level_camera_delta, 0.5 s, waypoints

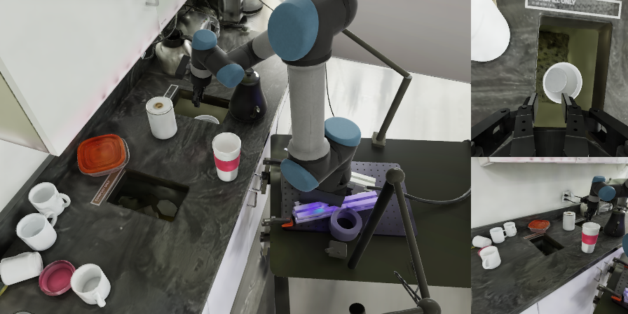R -137 935 1034, -15 98 14, 24 -10 97, 31. Camera 1018, 0 78 63, 100 0 0

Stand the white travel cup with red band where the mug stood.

R502486498500500500507
